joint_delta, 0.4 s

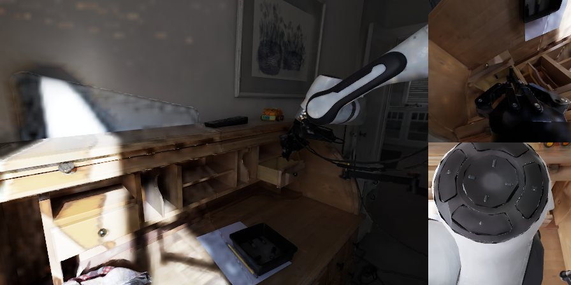R joints 2 0 -12 -126 2 153 19, 636 -110 302, 45 -6 -89, 47 87 17, 10. Camera 179 679 539, 75 -63 -21, -65 -76 0

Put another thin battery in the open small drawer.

R466567495543566565266490
